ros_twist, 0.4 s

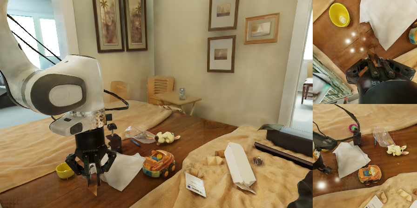R 383 33 58, -2 -2 -100, 88 -48 -1, 21. Camera 203 -447 417, 63 73 -27, 75 -66 -1

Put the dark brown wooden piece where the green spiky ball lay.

twist: {linear: {x: -0.046, y: 0.012, z: -0.041}, angular: {x: 0.00, y: -0.01, z: 0.00}}
gripper: {position: 0.000}
